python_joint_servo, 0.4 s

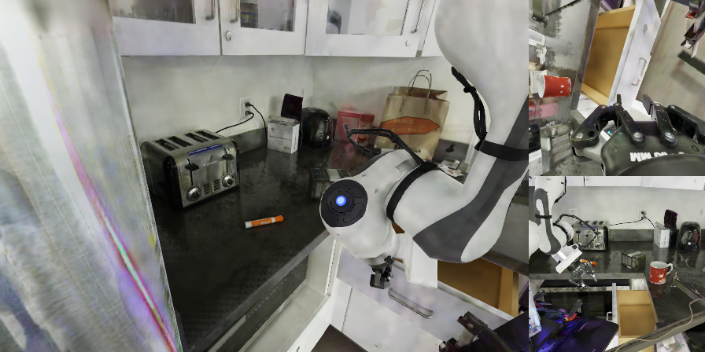R joints 2 16 3 -153 -87 137 48, 373 -77 37, 17 -66 -73, -57 55 -62, 45. Camera 82 364 478, 82 -35 -45, -39 -92 1
arm.servo_j([0.039, 0.277, 0.056, -2.670, -1.521, 2.390, 0.833])
arm.gripper.move(0.045)

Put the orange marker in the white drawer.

arm.servo_j([0.005, 0.242, 0.078, -2.584, -1.372, 2.530, 0.467])
arm.gripper.move(0.046)
